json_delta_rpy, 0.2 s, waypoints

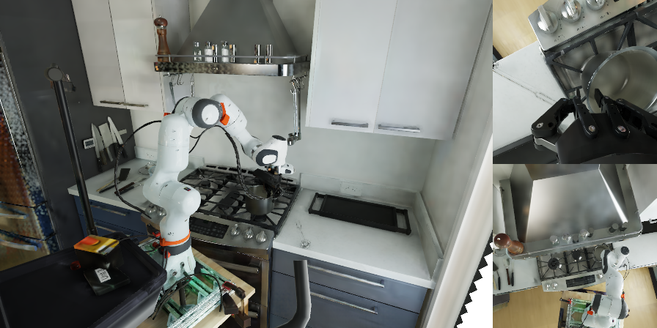R 536 -76 142, 2 11 -99, 11 99 11, 35. Camera -502 -835 857, 69 62 -38, 67 -74 0

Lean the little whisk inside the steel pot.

{"arm": {"position": {"x": 2.1, "y": -42.6, "z": 46.3}, "rotation": {"roll": -0.9, "pitch": 1.7, "yaw": 2.8}}}
